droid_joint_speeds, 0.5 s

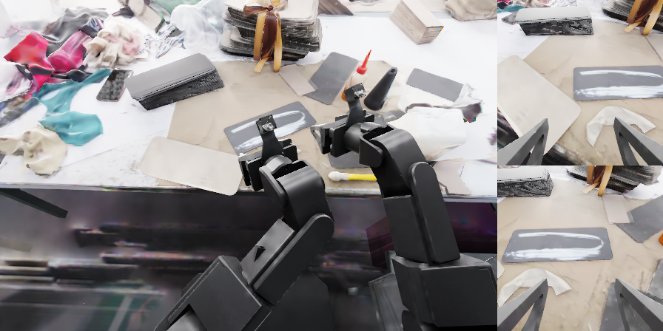R joints -5 13 3 -105 -19 16 52, 571 -172 138, 78 34 -52, 40 -92 0, 70. L joints 6 15 -46 90 -41 65 -69, 497 -1 138, 78 34 -53, 40 -92 0, 69. Torso joints 62. Base. Camera 221 22 553, 50 -1 -86, -2 -100 0

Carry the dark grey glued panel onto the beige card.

[-0.09, 0.00, 0.02, 0.11, -0.03, 0.01, 0.08, 0.29, 0.05, -0.02, 0.02, -0.03, 0.17, 0.00, 0.00, 0.30, 0.000, 0.003, -0.001, 0.000]
